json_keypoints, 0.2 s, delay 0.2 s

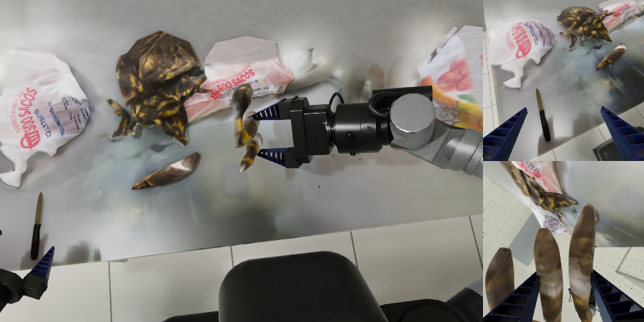R 389 -30 164, 22 89 -40, -83 -4 -55, 63. L 239 411 151, 73 -31 -61, -40 -92 0, 103. Camera 142 23 934, 25 -3 -97, -12 -99 0
{"right": {"points": [362.4, -136.5, 212.1, 423.6, -28.1, 186.8, 354.4, -31.7, 140.7]}, "left": {"points": [151.5, 448.7, 223.8, 215.0, 354.5, 151.0, 263.8, 467.8, 151.4]}}

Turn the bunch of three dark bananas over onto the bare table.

{"right": {"points": [360.2, -130.0, 210.2, 417.8, -21.3, 185.8, 356.9, -22.4, 145.8]}}
